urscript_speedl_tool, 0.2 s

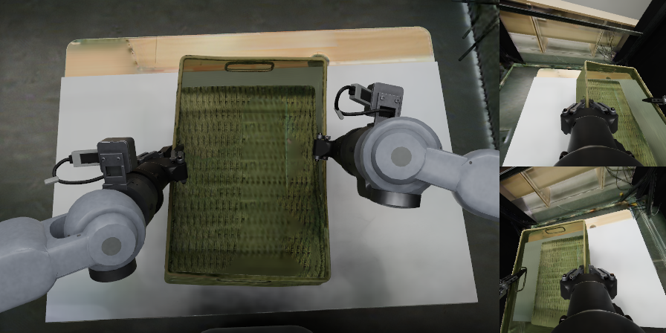R 122 901 334, -18 91 38, 98 21 -4, 14. L -118 894 331, 20 75 64, 98 -21 -5, 11. Camera 1088, 0 95 32, 100 0 0

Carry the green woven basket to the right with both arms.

speedl(in_tool([0.039, 0.131, -0.016, 0.00, 0.00, 0.00]), a=5) # right
rq_move(255) # right
speedl(in_tool([0.003, 0.133, 0.039, 0.01, 0.01, -0.03]), a=5) # left
rq_move(255) # left
